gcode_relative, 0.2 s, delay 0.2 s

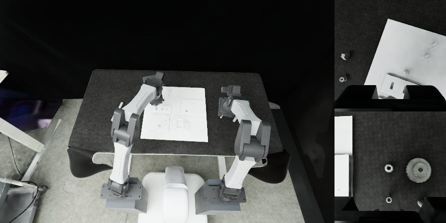R 411 -289 55, 44 -4 -90, -9 -100 0, 38. L 462 104 83, 42 14 -89, 29 -96 -1, 10. Camera -122 18 969, 52 2 -85, 3 -100 -1

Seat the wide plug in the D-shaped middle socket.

T1 G91 G1 X0.0 Y0.0 Z0.0 A0.0 B0.0 C0.0 S37.9
T2 G91 G1 X2.6 Y-6.1 Z-2.7 A0.1 B0.2 C-4.0 S0.0
